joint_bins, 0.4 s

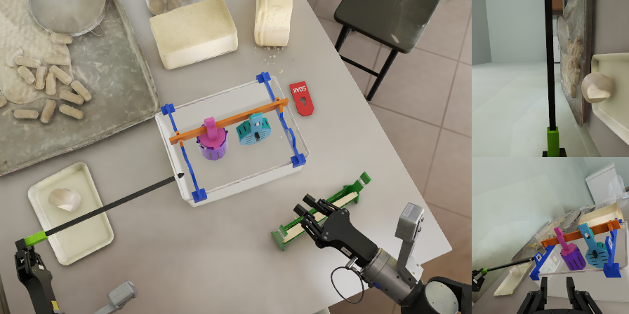R joints -52 57 -13 -126 56 -36 0, 308 -157 163, 89 46 -1, 40 -77 -49, 25. L joints 28 14 -9 -103 72 -2 13, 440 333 113, 100 7 0, 0 -2 -100, 15. Camera 181 27 968, 30 -12 -94, -38 -93 0

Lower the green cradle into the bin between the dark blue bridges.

100 116 137 144 97 89 126 95 128 128 128 128 128 128 128 0
